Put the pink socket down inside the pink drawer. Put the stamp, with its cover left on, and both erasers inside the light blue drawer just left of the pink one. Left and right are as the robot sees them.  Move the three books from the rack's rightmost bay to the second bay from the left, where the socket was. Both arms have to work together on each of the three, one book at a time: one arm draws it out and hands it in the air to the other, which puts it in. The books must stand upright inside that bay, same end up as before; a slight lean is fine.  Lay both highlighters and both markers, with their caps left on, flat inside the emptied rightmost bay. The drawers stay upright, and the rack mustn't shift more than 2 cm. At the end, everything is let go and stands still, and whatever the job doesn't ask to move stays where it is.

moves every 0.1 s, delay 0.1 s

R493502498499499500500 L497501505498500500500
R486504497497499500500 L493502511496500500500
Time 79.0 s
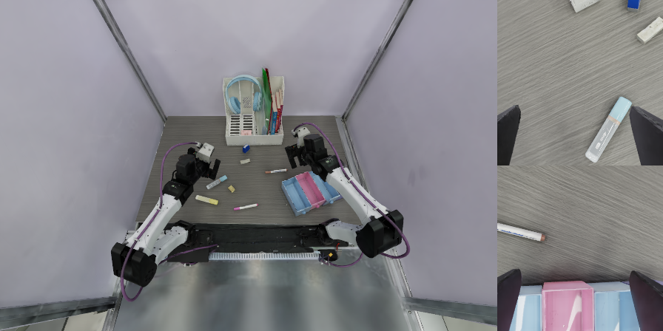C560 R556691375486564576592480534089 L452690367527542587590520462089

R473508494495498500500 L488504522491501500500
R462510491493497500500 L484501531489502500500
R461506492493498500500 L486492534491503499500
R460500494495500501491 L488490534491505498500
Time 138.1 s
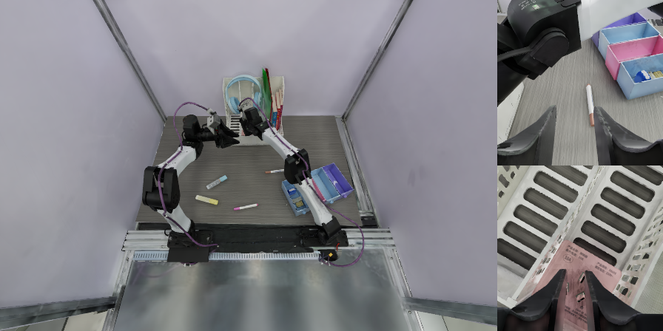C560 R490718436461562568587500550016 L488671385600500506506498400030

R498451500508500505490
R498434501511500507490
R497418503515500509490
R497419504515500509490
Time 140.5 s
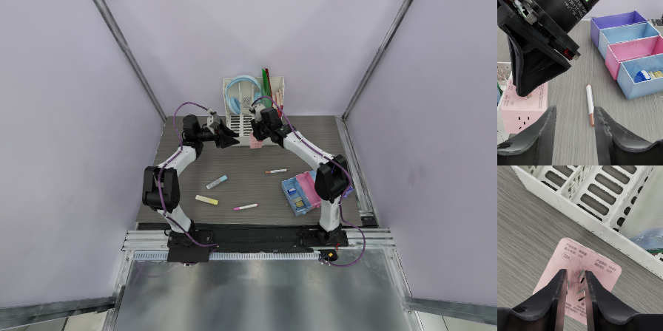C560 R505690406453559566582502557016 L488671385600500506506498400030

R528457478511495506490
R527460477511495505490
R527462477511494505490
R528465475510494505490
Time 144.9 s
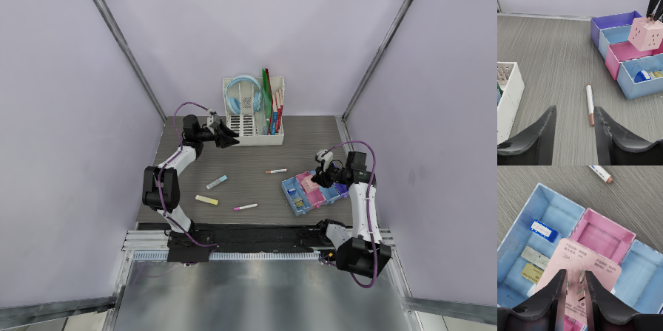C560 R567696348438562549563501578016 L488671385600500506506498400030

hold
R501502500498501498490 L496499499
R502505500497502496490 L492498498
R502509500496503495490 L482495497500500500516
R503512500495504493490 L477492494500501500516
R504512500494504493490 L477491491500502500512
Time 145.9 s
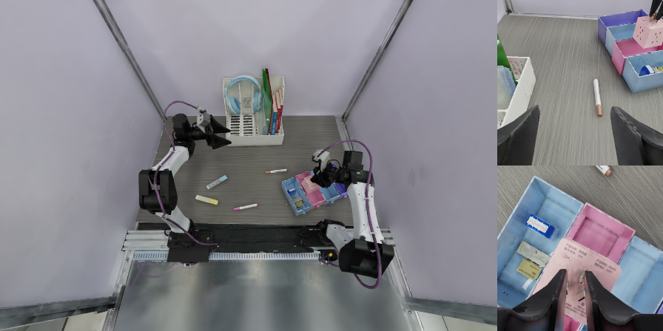C560 R567698348442566548563499578016 L478668386600499510510500400058

R505512499494505497490 L503496490497503500500
R504511498495504497490 L508497492496503500500
R503511498495503498490 L508498493496503500500
R503511498495503498490 L509498494496502500500
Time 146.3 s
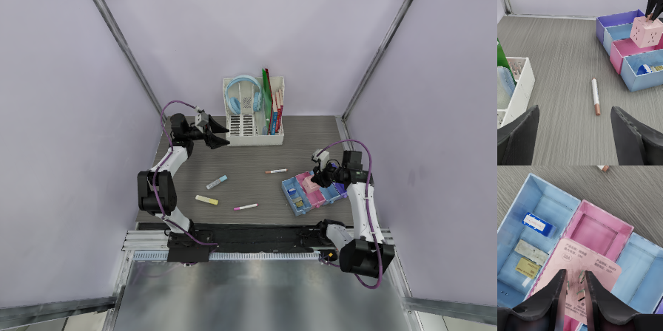C560 R567699348444568548565499576016 L477667385600499509509501400058

R502509498496503498490 L511498494497502500500
R502506499497502498490 L511499494497502500500
R501502500 L509499494497502500500
L506499495497501500500
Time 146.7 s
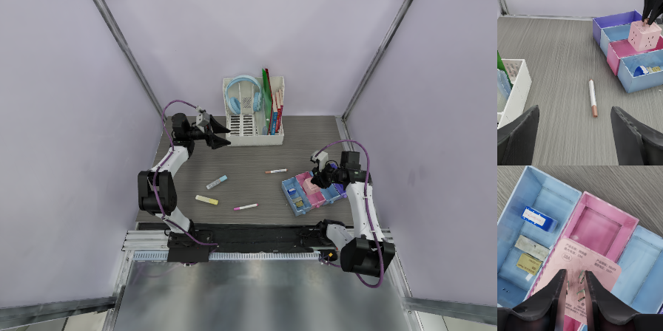C560 R568701348447571546566501575016 L479667384600499507507500400058

L505498496497501500500
L505498496
L505498496
L505499496
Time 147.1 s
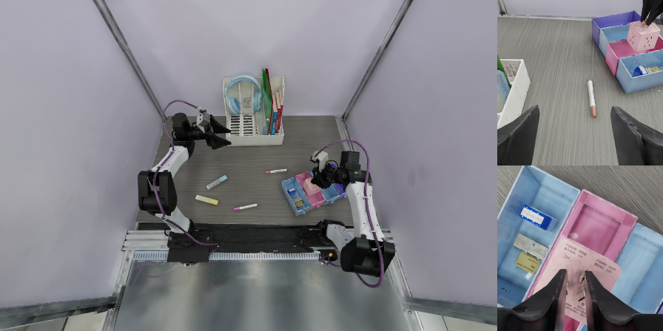C560 R568702348447571547567501574016 L479667384600499507507499400058

L503499497
L501499499
hold
hold
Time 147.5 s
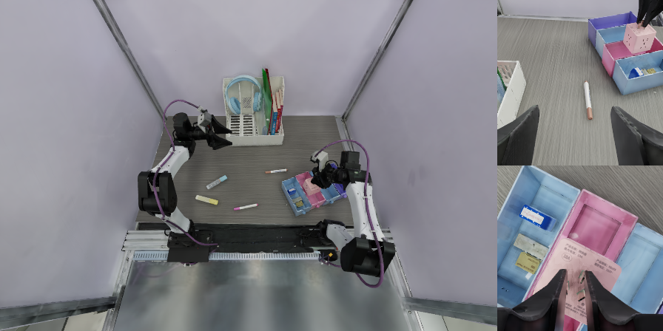C560 R568702348447571546567501574016 L480666383600499506506498400058

hold
R499498500
R497498499502500501490
R498498499
R498498499
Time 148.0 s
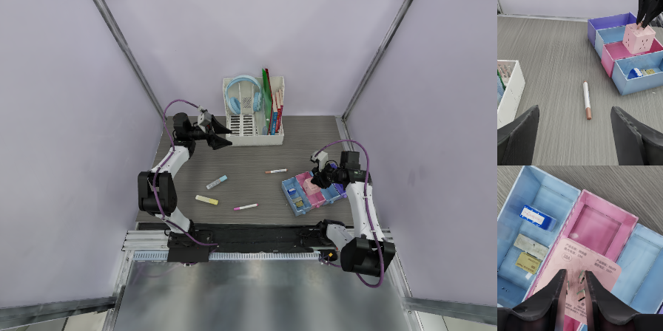C560 R568701348447571547567501575016 L480666383600499506506497400058

R499499499
R499500498
R499500498
R498500498
R498501498
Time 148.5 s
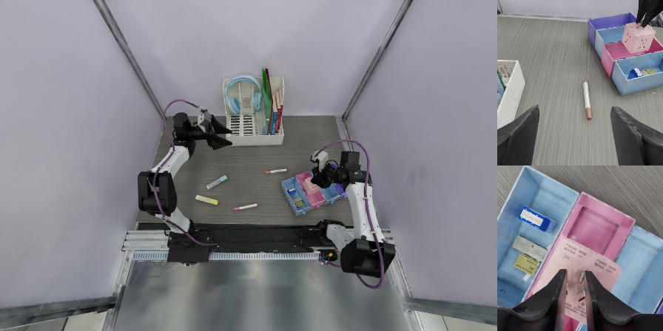C560 R568701348447570548567499575016 L480666383600499506506497400058

R499501498
R499501499
hold
hold
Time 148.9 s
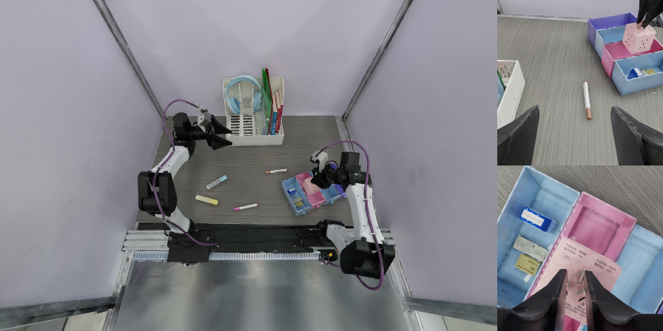C560 R568701348447570548567499574016 L480666383600499506506497400058

hold
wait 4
R500503500
R500505500
R500508500
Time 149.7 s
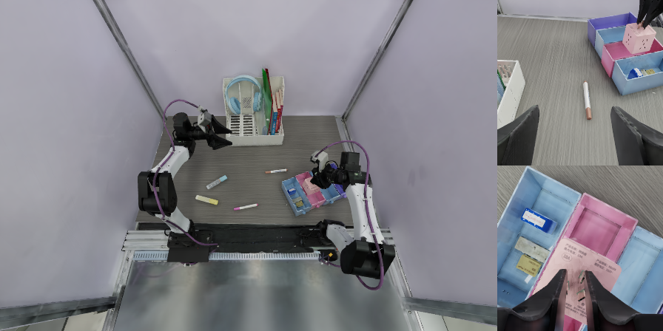C560 R568701347447570548567500574016 L480666383600499506506497400058

R501509500
R501507501
R501506501
R501505502501500501490
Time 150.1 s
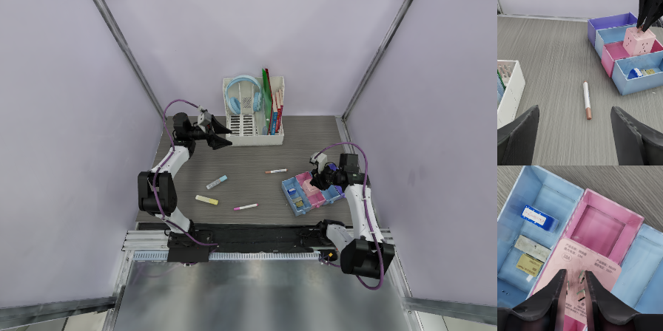C560 R567704347447570547567501574016 L480666383600499506506497400058

R501503502
R501501502
hold
hold
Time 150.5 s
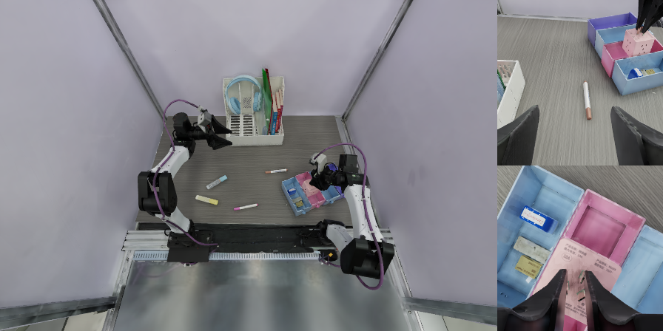C560 R567705347446570547567501575016 L480666383600499506506497400058

hold
hold
hold
hold
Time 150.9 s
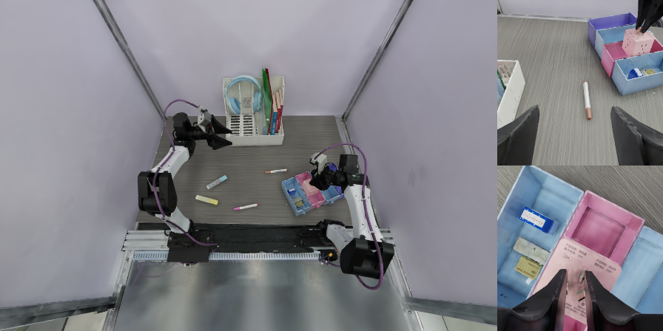C560 R567705347446569547567501575016 L480666383600499506506497400058

hold
R500505500
R500509500
R501516500500500498490
R501520500
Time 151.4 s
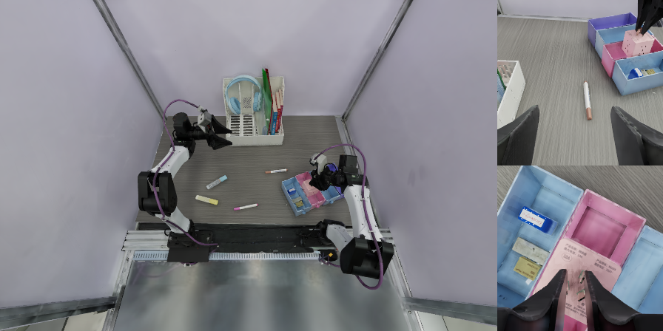C560 R567707347446569547567502574016 L480666383600499506506498400058

R502521501501501498490
R502519501502501498490
R502516502502501498490
R502512503503501498490
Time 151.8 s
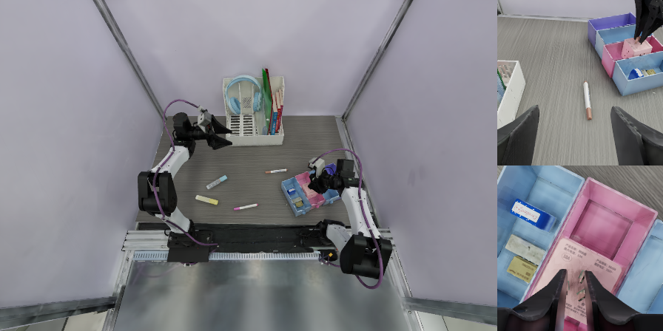C560 R567713347446570547567502574016 L480666383600499506506498400058

R502507504503501498490
R502505504502501498490
R502504504502501498490
R501506503
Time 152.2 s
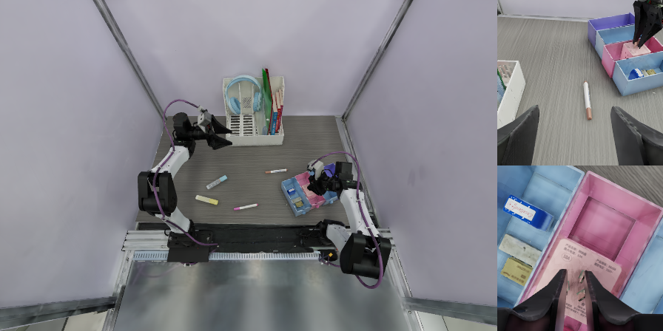C560 R567717347446570547567501574016 L480666383600499506506498400058

R501506502
R501506501
R501505502
R501505502
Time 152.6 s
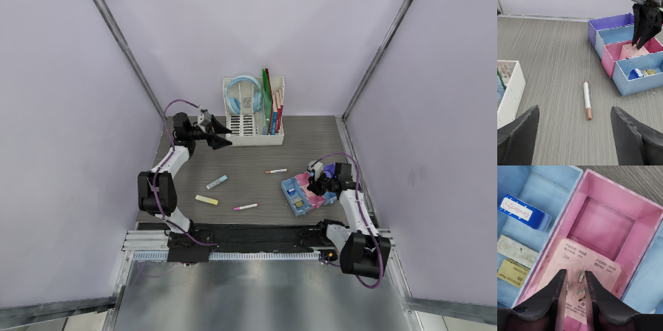C560 R568719347446569548567500574016 L480666383600499506506498400058

R501503501
R501502501
R501503500
R501503500
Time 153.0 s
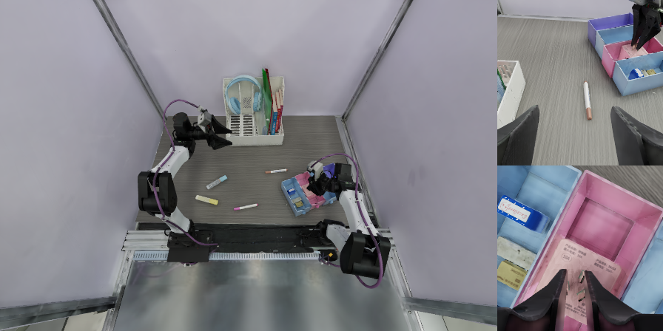C560 R567719347446569549567500574016 L480666383600499506506498400058

R501503500
R501502500
R502502499
R502502499
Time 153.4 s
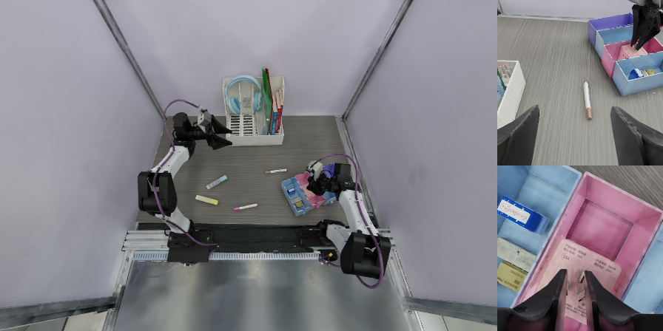C560 R567719348446569549567499575016 L480666383600499506506498400058

R502502499
R502502499
R502502499
R502502499
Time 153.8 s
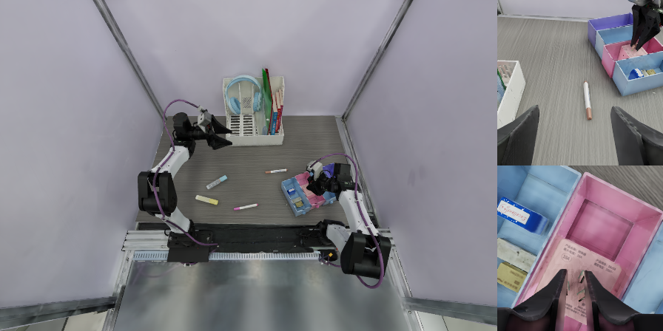C560 R567719348447569549567499574016 L480666383600499506506498400058

R502502499499501499515
R502502499499500499515
R502502499499500499514
hold
R498499498
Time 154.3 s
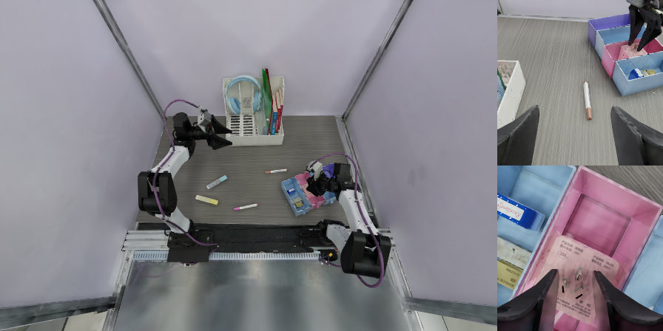C560 R568720348449571549568499573029 L480666383600499506506498400058

R498498499
R498498498
R498498499
R498498499
R498492500
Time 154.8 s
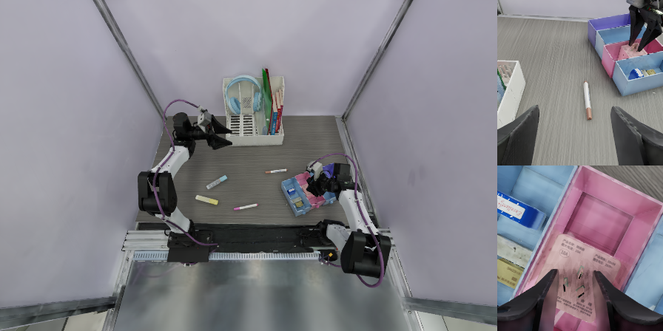C560 R568720347449571548568499573029 L480666383600499506506498400058

R499487500
R498473502
R498459506503500501500
R493453518506503503500
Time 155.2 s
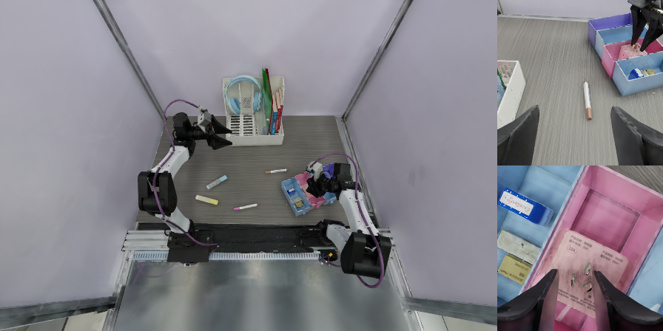C560 R568718346448572547568501574029 L480666383600499506506498400058

R489458524507505505500
R482474532507508508500
R479482541509511510500
R483485545510513509500
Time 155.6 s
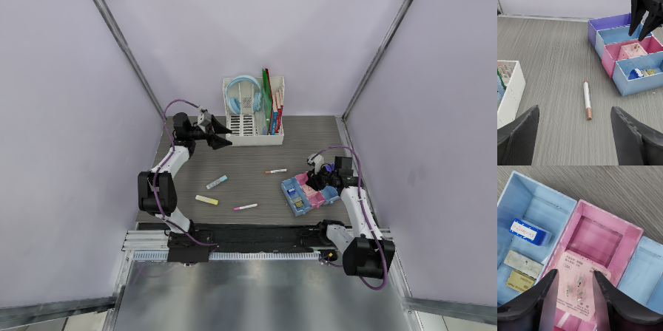C560 R565709350446568550568500573029 L480666383600499506506498400058

R484487550512515509500
R484489552513516509500
R485490550513515509500
R484488553515516509500
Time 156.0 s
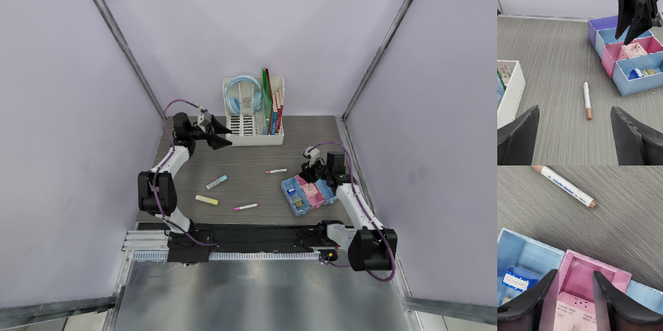C560 R559708360446560558574501567029 L480666383600499506506498400058

R484484556517517509500
R485483553517516509500
R485481554518517509500
R486480556519518510500
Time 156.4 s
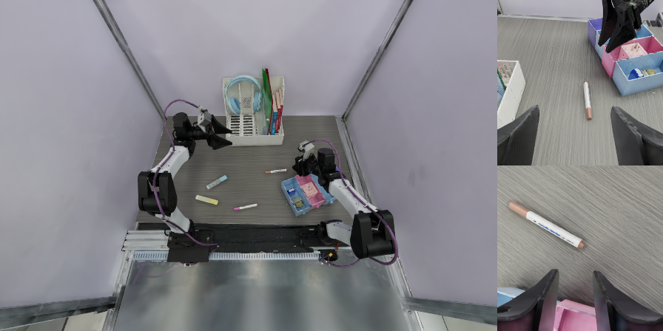C560 R553709373449552569581501559029 L480666383600499506506498400058

R486479552519517509500
R485478553519517509500
R486474555521517510500
R487471552521516510500
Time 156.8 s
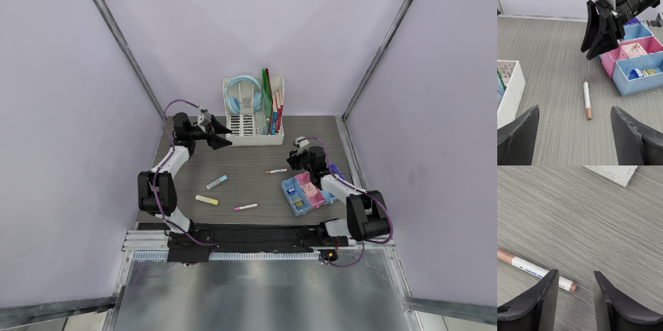C560 R547711384454543578586501550029 L480666383600499506506498400058

R486467556523517510500
R484459559525517510500
R484456557525516510500
R485458557525516510500
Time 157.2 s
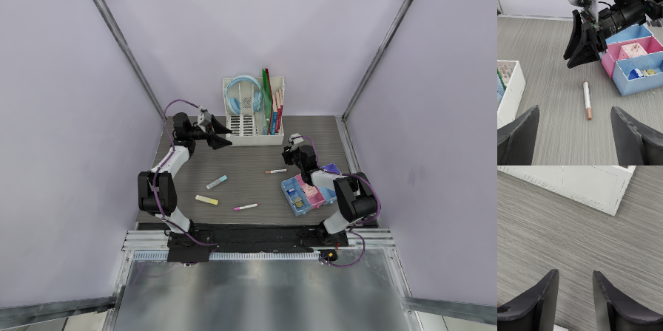C560 R542713396462534586591499541029 L480666383600499506506498400058

R487459556525517511500
R488460551524516510500
R488462551523516510500
R490461551523516510500
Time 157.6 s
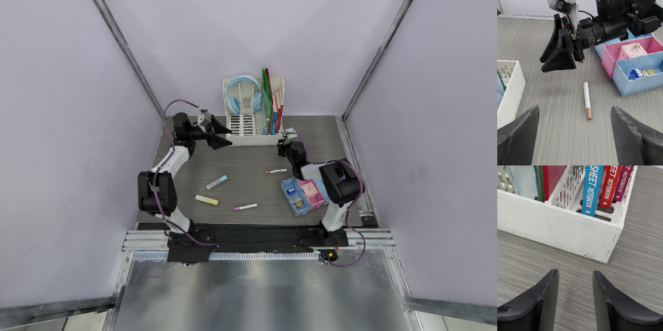C560 R538712410470522593595496532029 L480666383600499506506498400058

R492461544521514510500
R495464541518512509500
R497467534515509508500
R496468533514508507500
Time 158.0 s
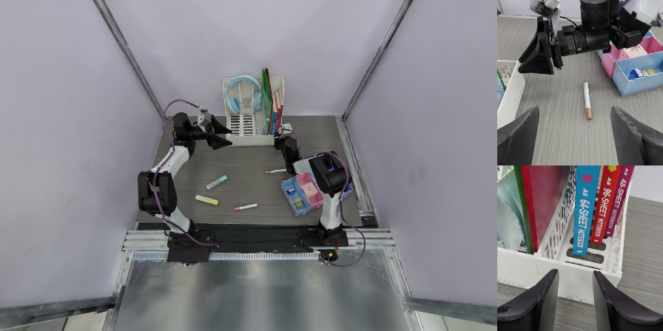C560 R535710420477511597597496523029 L480666383600499506506498400058

R497472524511506506500
R499476520509505505500
R500478518508505505500
R500478520508505505500
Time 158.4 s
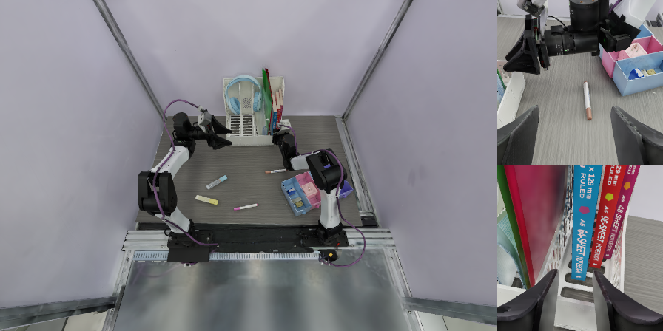C560 R534707427480506598598497521029 L480666383600499506506498400058

R501482519506504504500
R502484517505504504500
R503485514505504503500
R502486514505504503500
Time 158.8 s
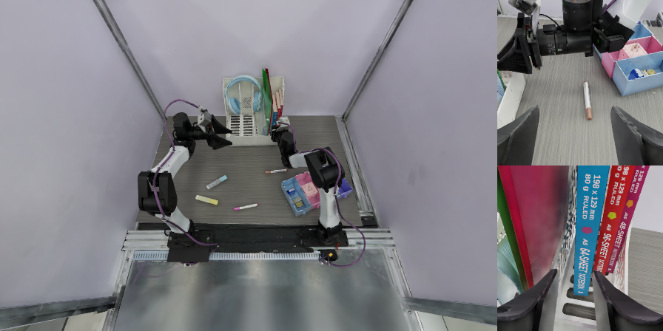C560 R532705431480503598598497520029 L480666383600499506506498400058

R502488514504504503500
R503489514504504503500
R504488512504504503500
R504488509504504503500
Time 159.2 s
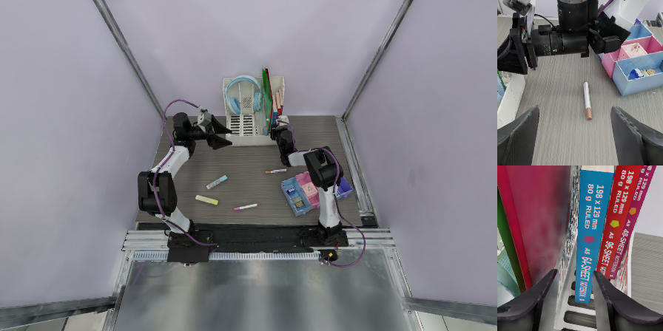C560 R531705433480502598598497520029 L480666383600499506506498400058

R504488508504504503500
R504487508504504503500
R505487508504504503500
R505487507504504503500
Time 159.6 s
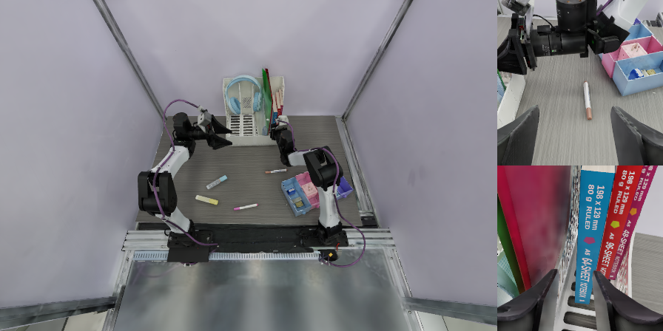C560 R531705434480502598598497520029 L480666383600499506506498400058

R505488506504503503500
R504492504503503503500
R503494502502502502500
R501495501502501502500
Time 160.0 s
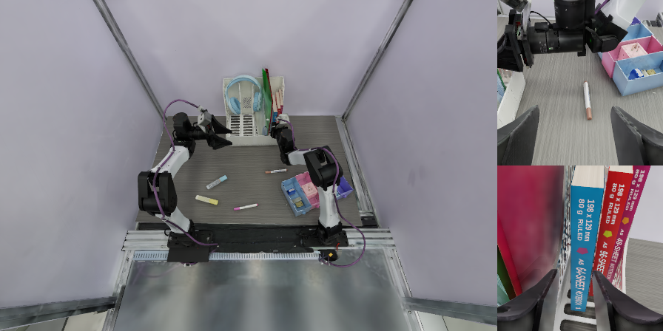C560 R532703435482501598598498518029 L480666383600499506506498400058

R500495500
R499495500
R498497500
R499498500
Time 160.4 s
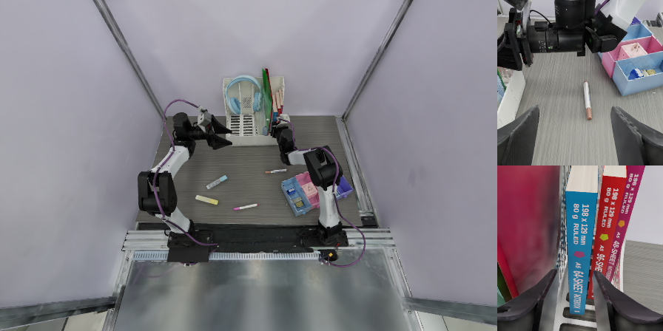C560 R533702436483499599599499517029 L480666383600499506506498400058

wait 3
R500500502
R502501504
R502501504
R501503503
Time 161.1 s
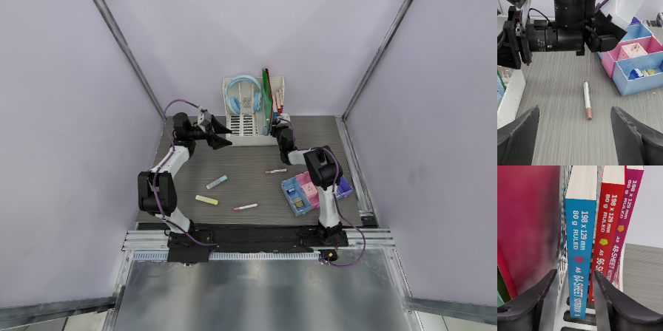C560 R532701436484498599599499516029 L480666383600499506506498400058

R500505501
R498505500
R499505500
R499505500
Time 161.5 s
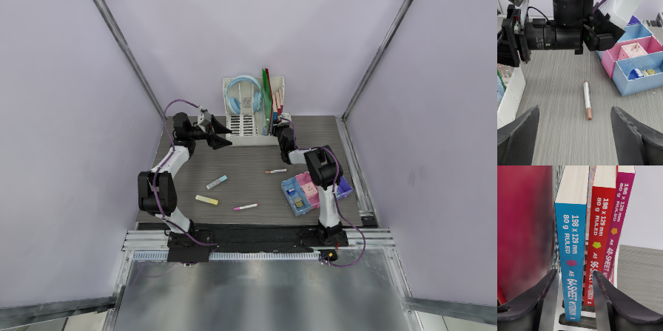C560 R534701437485497599599500515029 L480666383600499506506498400058

R499504500
R498503500
R498502501
R498502503
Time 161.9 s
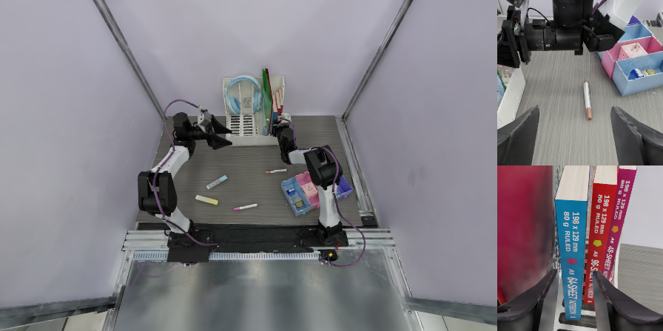C560 R534701437484498599599500515029 L480666383600499506506498400058

R498502508
R498503510
R499504509
R499505507
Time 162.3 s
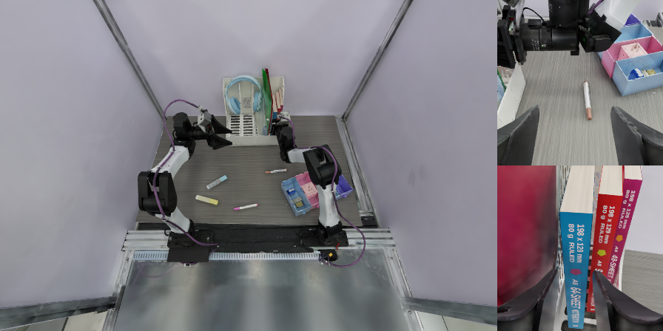C560 R533700439484496599599500516029 L480666383600499506506498400058

R500505507
R499504508
R499504506
R499505506
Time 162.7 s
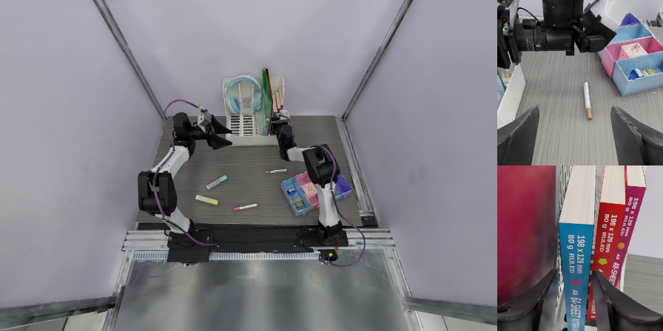C560 R532700442484496599599500516029 L480666383600499506506498400058

R499505506
R500505505
R501505503
R501505500
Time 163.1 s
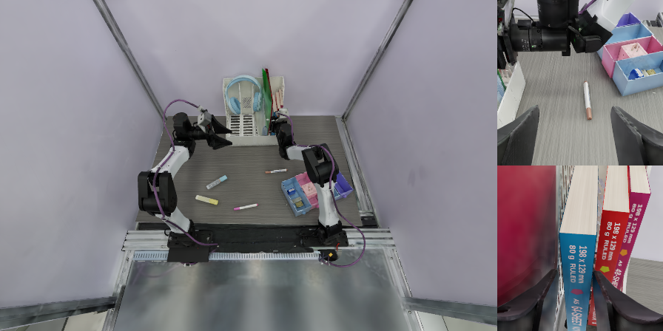C560 R532700444484497599599500516029 L480666383600499506506498400058

R501505500
R500504499
R500504499
R500504500
R501503500
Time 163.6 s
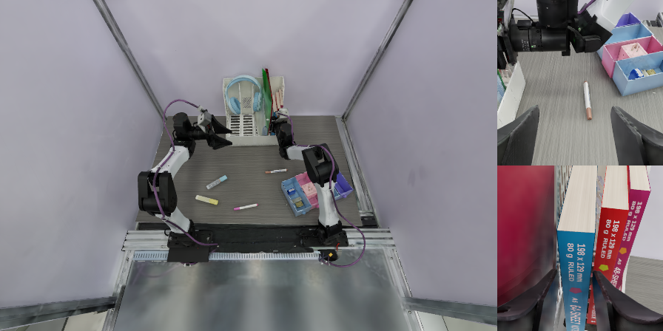C560 R532701444484498599599499516029 L480666383600499506506498400058

hold
hold
hold
hold
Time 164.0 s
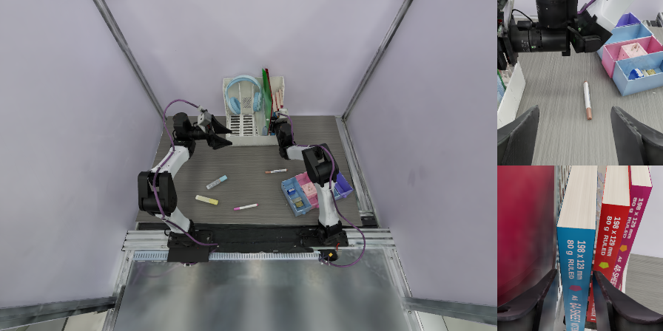C560 R532702444484499599599499516029 L480666383600499506506498400058

hold
R500499500500501501500
R500500500500502500500
hold
R501499500500503500495
R502499501500504500495
R502499501500503500472
R501499500500502500475
R499500499500501500482
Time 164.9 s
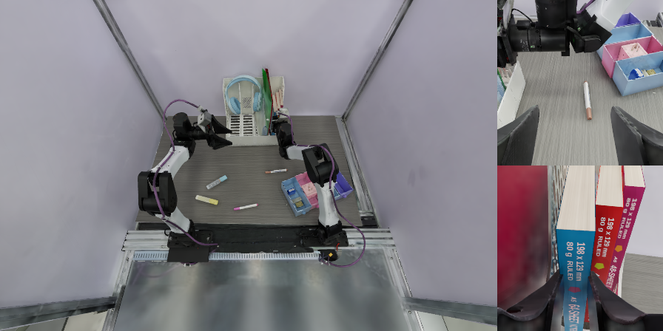C560 R533702444486499599599500514020 L480666383600499506506498400058

R499500499500501500482
R499500499500501500482
hold
hold
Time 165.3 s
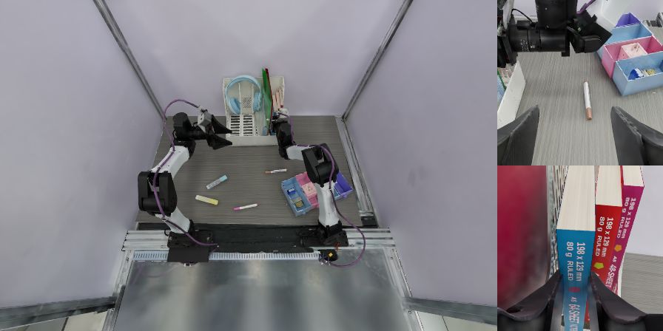C560 R533702444487499599599500513020 L480666383600499506506498400058

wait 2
R499495500
R499491500
R499479500
R499467499
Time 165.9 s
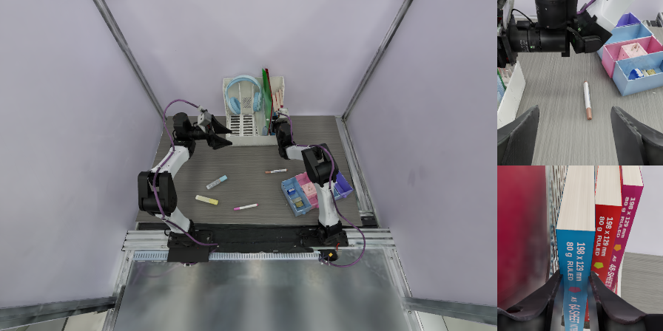C560 R533702444487499599599500513020 L480666383600499506506498400058

R499451498
R499436495
R499418492504499501490
R499421492507498502490
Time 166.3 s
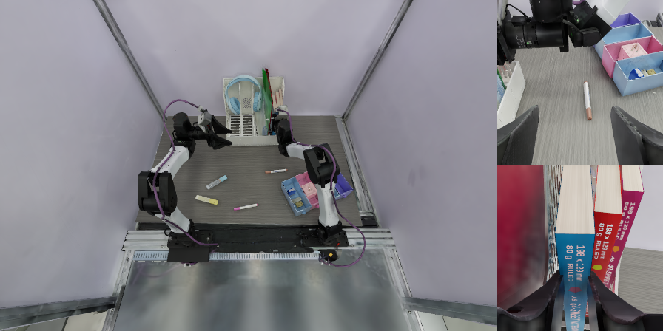C560 R533700445488507599599498512019 L480666383600499506506498400058

R498425494510498503490
R498411493513499505490
R498414495514499506490
R498414496516499506490
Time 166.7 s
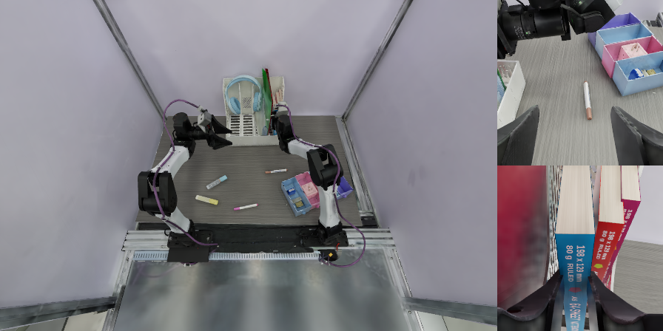C560 R533698443488515598599496512019 L480666383600499506506498400058

R499415497518499507490
R499420498519499507490
R499424498518499507490
R499424498518499507490
